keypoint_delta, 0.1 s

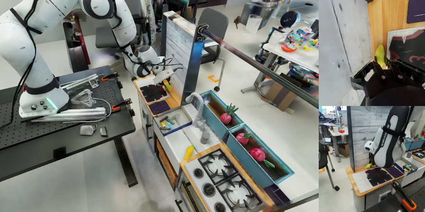R 54 775 918, 41 90 15, -84 44 -31, 28. Camera 811, 0 74 68, 100 0 0

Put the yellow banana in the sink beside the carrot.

R505511502478513491524488508
